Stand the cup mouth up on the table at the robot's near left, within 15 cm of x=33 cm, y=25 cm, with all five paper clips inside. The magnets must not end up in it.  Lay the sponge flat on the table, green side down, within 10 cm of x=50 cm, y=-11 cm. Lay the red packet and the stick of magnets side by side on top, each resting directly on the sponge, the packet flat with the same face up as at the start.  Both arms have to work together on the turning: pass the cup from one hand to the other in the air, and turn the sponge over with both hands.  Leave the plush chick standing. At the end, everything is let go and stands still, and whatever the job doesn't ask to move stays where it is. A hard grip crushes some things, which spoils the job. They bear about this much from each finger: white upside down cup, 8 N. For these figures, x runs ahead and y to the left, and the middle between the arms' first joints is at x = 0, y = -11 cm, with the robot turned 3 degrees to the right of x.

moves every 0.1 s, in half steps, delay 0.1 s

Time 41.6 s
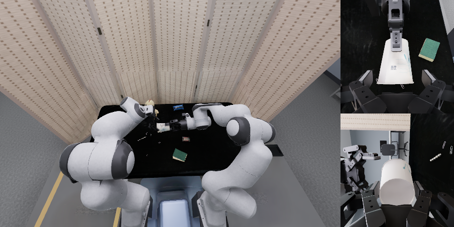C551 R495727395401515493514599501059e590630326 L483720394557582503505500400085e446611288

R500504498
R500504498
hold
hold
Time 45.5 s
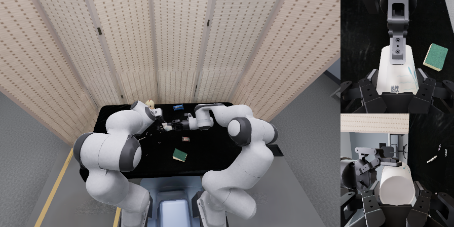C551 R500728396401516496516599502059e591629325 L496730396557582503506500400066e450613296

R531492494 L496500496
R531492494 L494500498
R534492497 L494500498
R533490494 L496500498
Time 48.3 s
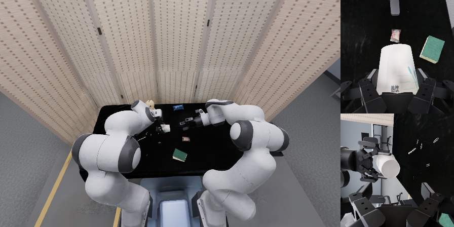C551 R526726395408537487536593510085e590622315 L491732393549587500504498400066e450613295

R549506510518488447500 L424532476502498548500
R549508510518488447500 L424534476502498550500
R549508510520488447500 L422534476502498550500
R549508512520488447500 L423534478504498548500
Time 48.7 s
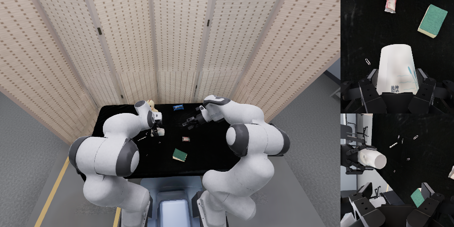C551 R534727395421560484557580520085e583618308 L479737389524597498504497400066e449612292

R551508510520488447500 L425534478504498548500
R552508508520488449500 L425534478504498548500
R552510508520488449500 L427536479502498548500
R552512504520488449500 L429536479503498546500
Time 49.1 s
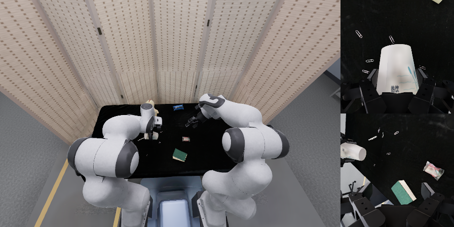C551 R542728396441579485573561531085e577615303 L466742385496600498505498400066e449612291

R552512504520488449500 L430536477501500546500
R552510502520488449500 L428538475498500548500
R552508502522486449500 L428542477496500548500
R550508502522486449500 L430544477496498548500
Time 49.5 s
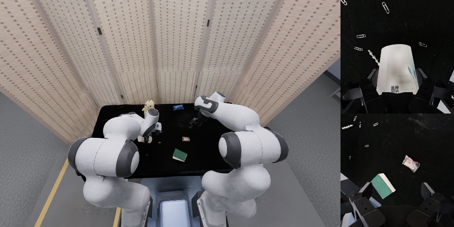C551 R551729396464592488583538541085e572614298 L454746380470595499505500400066e449612292

R550508502522486449500 L431546479496498548500
R548508502522486449500 L431548479496498548500
R546508501522486451500 L431550479494498550500
R528506502516490467500 L431550479494500550500
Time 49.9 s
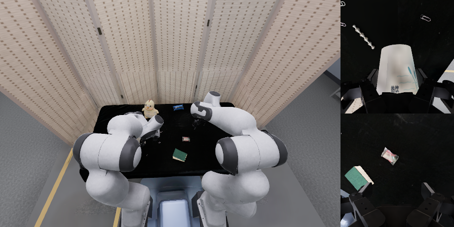C551 R560730396489599494586512550085e568613294 L441751375446584498506501400066e451613297

R510504501511494481500 L435550481494500548500
R498504502509496493500 L459542491495500534500
R494504506506498496500 L470544496496500532500
R492506505506498498500 L478542502496500532500
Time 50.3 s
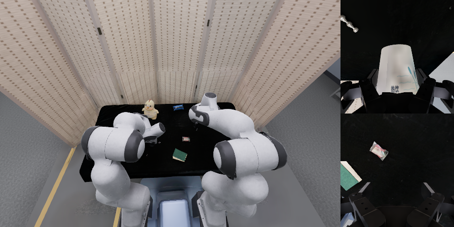C551 R563730395500600497585501552085e566612291 L430755371428570496506501400066e452616306

R491506507506498498500 L480542504495500534500
R492506505 L489538507496500524500
R494504502 L497542510496500522500
R496502502 L499540510497500520500
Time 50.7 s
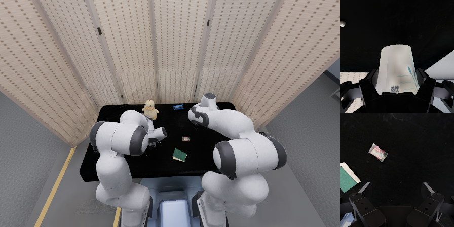C551 R563730396501600499585500553085e566612291 L426759369420559495506501400066e455620313

L499538510497500518500
L501538510497500518500
L501538510497500518500
L501536510497500518500
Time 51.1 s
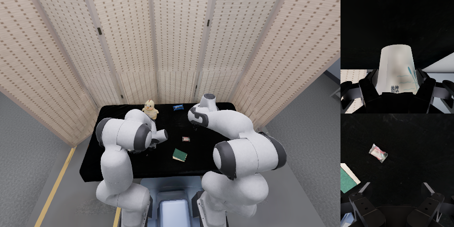C551 R562731396501600500585499553085e566612291 L425762369415553495506501400066e457623319

L501536510497502516500
L503532508497502512500
L503526508497500510500
L503520508497500508500
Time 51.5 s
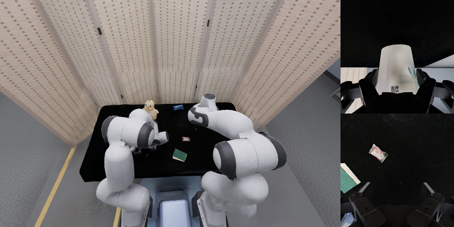C551 R562731396501600500585499553085e566612291 L425765369412548495506501400066e459626324

L503516510
L503514508
L503514508
L502514506
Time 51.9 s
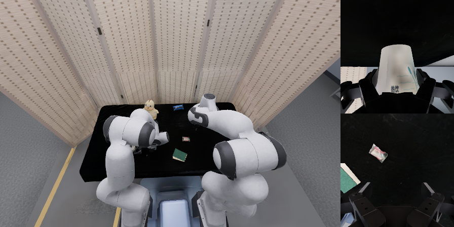C551 R562731396501600500585499553085e566612291 L425765370412546495506501400066e460628325

L502512502
L500508500
hold
hold
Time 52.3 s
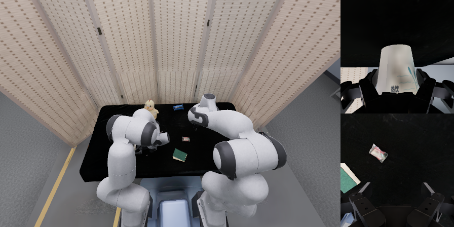C551 R562731396501600500585499553085e566612291 L425767370411545495505500400066e462630327

L500496498
L500496498
L500496496
L500496496
L500496496
L500496496
L500496496
L500496496
L500496498
L500496498
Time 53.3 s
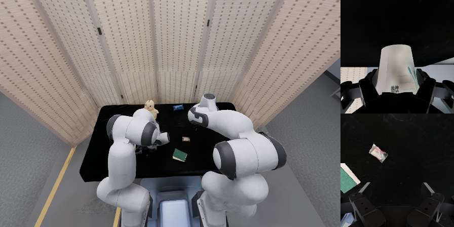C551 R562731396501600500585499553085e566612291 L425767371411545495506500400066e462630328

L500496498
L500498496
L500500496
hold
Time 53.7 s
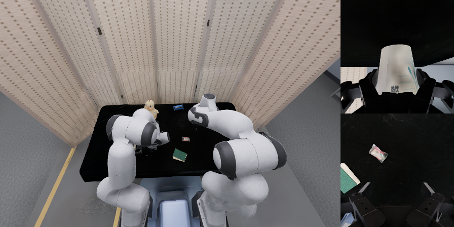C551 R562730396501600500585499553085e566612291 L425767371411545495506500400066e462630327

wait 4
L502506500
L502512500
L502518500
L502526502
L502524502
L502524502
L502522504
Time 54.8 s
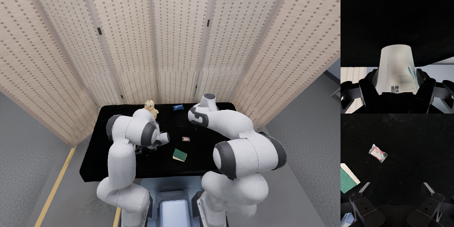C551 R562730396501600500585499553085e566612291 L425767370411545494506500400066e462630327

L504522504
L504522506500500498519
L502520506500500498519
L501516508502500498517
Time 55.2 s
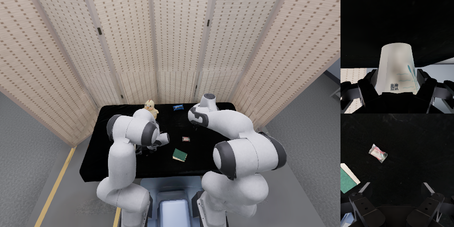C551 R562730396501600500585499553085e566612291 L425768369411545494506499400072e462630328

L499510508502500500509
L521492508
L544476507
L570464509504498496500
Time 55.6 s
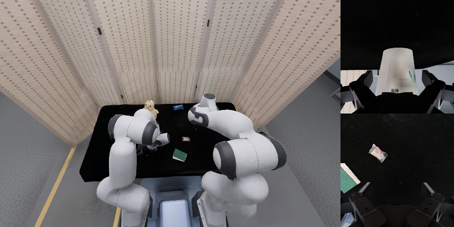C551 R562730396501600500585499553085e566612291 L426770370411546494506499400085e463631329

L588454507503496492500
L592446507503496492500
L585450510505492480500
L577458514506488468500
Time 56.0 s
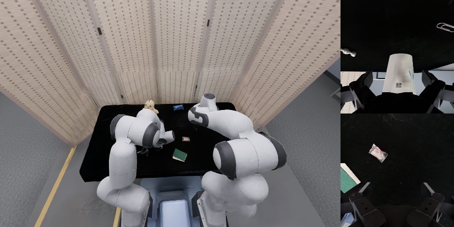C551 R562730396501600500585499553085e566612291 L439768373414551494508503400085e465630327

L567468517507484460500
L561476521508484452500
L559482520510482451500
L559484518510482449500
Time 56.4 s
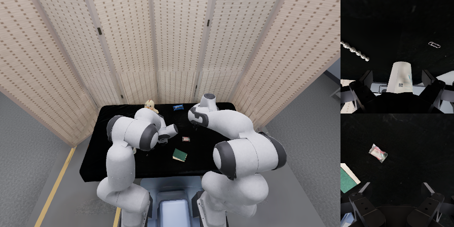C551 R562730396501600500585499553085e566612291 L451767377426566491517507402085e463626323

L559486516510484451500
L561488515510486451500
L561490513510486451500
L559492510512486449500
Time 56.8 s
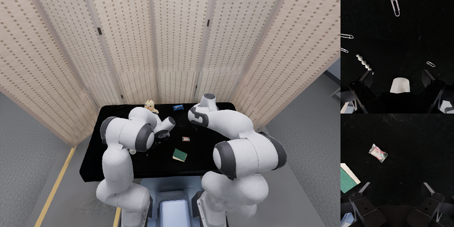C551 R562730396501600500585499553085e566612291 L460767382446583490529508405085e459624320

L558494508512486449500
L554496506512486451500
L534492497509492465500
L533494494508494469460
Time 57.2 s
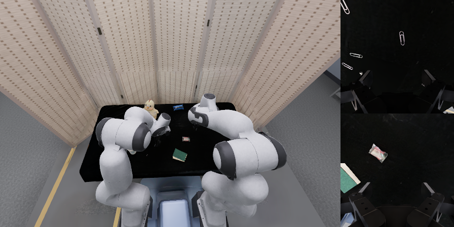C551 R562730396501600500585499553085e566612291 L469769386469595492540506409085e456623319

L533496492508494469460
L533496494506494468460
L519494491504498478460
L513496491503500480464
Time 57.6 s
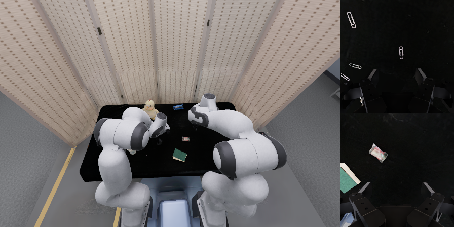C551 R562730396501600500585499553085e566612291 L474770388484599495547503412060e454623319

L513498491505500482472
L515502489505500482481
L515506489505500482490
L515508489503500482500
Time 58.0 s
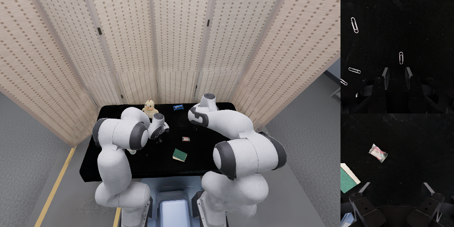C551 R562730396501600500585499553085e566612291 L476771389491600498550502413028e453623319

L515510491503500480500
L511506491503502486500
L505504490503504490500
L503500490500506494500
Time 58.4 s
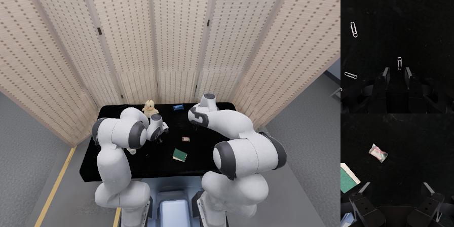C551 R562730396501600500585499553085e566612291 L478773389498600499552500415028e452623320

L503496488500506496500
L503496490500506496500
L503496490500506496500
L501496490
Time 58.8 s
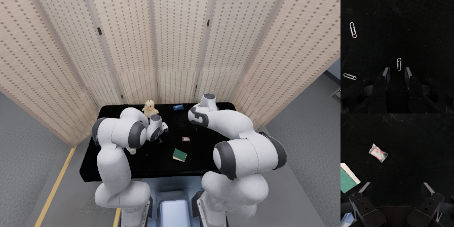C551 R562730396501600500585499553085e566612291 L479773389500600499552500414028e452623321

L499494492
L498494494
L498492496
L498492498
